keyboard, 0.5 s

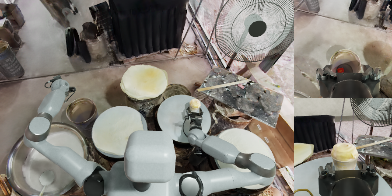R 332 1130 672, 17 36 92, 98 0 -18, 70. L -610 1119 793, -26 85 46, 87 0 49, 87. Camera 2014, -1 83 55, 100 1 0

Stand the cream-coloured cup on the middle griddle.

R> a10 f13 s2 x41
